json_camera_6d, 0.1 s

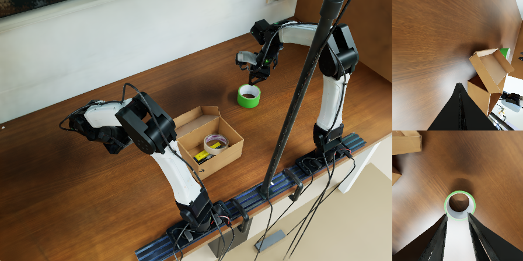R 215 -197 1363, -31 57 76, 16 -76 64, 36. L -218 32 1202, 43 15 89, 66 -72 -20, 0. Camera 1045, 0 -64 -77
{"right": {"position": [0.215, -0.197, 1.363], "rotation": [-0.938, -0.318, -0.139, 0.162, -0.755, 0.635], "gripper": 0.036}, "left": {"position": [-0.218, 0.032, 1.202], "rotation": [-0.611, -0.675, 0.415, 0.663, -0.722, -0.197], "gripper": 0.000}}

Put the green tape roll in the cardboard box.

{"right": {"position": [0.226, -0.204, 1.384], "rotation": [-0.933, -0.315, -0.172, 0.135, -0.751, 0.646], "gripper": 0.036}, "left": {"position": [-0.218, 0.032, 1.202], "rotation": [-0.611, -0.675, 0.415, 0.663, -0.722, -0.197], "gripper": 0.000}}
